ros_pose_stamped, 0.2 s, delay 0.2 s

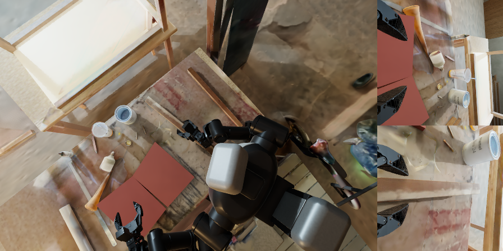R 371 -99 66, 68 -8 -73, -12 -99 0, 60. L 378 445 228, 74 -30 -60, -40 -92 -3, 92. Camera 241 13 1335, 7 -11 -99, -85 -53 0
right_pose: {position: {x: 0.3714, y: -0.0987, z: 0.0661}, orientation: {x: 0.929, y: -0.056, z: 0.365, w: 0.021}}
right_gripper: {position: 0.0597}
left_pose: {position: {x: 0.3779, y: 0.4451, z: 0.2281}, orientation: {x: 0.876, y: -0.189, z: 0.438, w: 0.076}}
left_gripper: {position: 0.0924}

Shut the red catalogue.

right_pose: {position: {x: 0.3700, y: -0.0982, z: 0.0718}, orientation: {x: 0.929, y: -0.056, z: 0.365, w: 0.021}}
right_gripper: {position: 0.0622}
